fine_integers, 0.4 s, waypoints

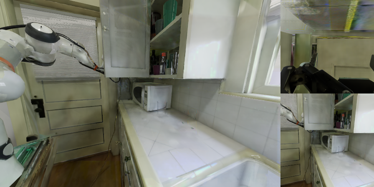R 780 340 397, 86 -33 -40, 35 94 -1, 90. Camera 289 -475 353, 54 82 -19, 83 -55 1
77983,33975,39683,3481,19588,-2427,8967

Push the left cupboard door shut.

77064,33487,39002,3629,19669,-2405,9020
